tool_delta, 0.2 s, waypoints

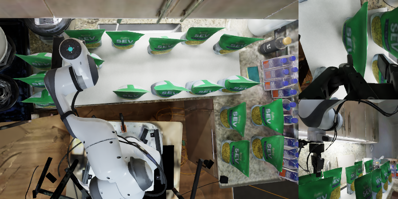R -109 1181 218, 2 99 11, 10 -11 99, 45. Camera 1520, 17 99 2, 99 -17 0

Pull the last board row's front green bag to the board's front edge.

R495503538498501497501
